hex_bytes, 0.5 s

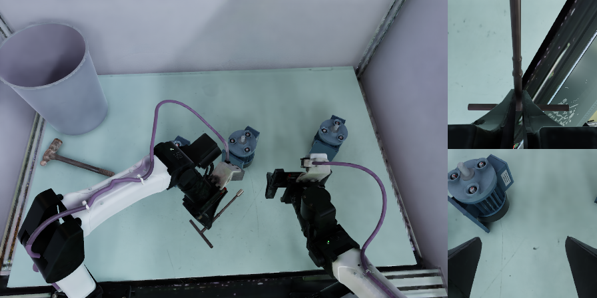R 180 779 344, -14 29 95, 98 17 10, 90. L -23 802 222, 48 84 -25, 52 -50 -70, 7. Camera 926, 2 88 47, 100 -2 0

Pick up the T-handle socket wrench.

80080080080080080000085096C75165D8363DDFFF
